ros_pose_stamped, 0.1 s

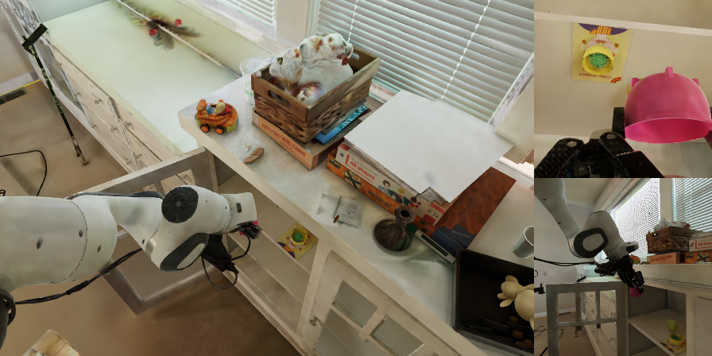R 601 -62 278, 53 -4 -85, 10 100 1, 56. Camera 204 -373 1081, 54 34 -77, 53 -85 0
pose: {position: {x: 0.6014, y: -0.0620, z: 0.2783}, orientation: {x: 0.049, y: 0.959, z: -0.008, w: 0.277}}
gripper: {position: 0.0559}

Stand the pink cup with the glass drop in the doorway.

pose: {position: {x: 0.6139, y: -0.0567, z: 0.2349}, orientation: {x: 0.035, y: 0.958, z: -0.010, w: 0.283}}
gripper: {position: 0.0160}
